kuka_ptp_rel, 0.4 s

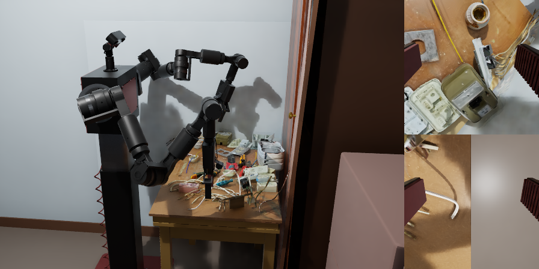R joints -70 61 126 -112 44 142 16, 443 -436 113, 1 0 -100, -1 -100 0, 86. L joints -34 113 -39 79 -64 100 158, 408 316 181, -34 -1 -94, -63 75 21, 86. Camera 551 -1776 847, -10 93 -34, 99 10 0

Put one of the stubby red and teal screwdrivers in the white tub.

L: PTP_REL {A1 -7.89, A2 0.32, A3 -22.67, A4 5.51, A5 9.87, A6 -12.27, A7 1.49}
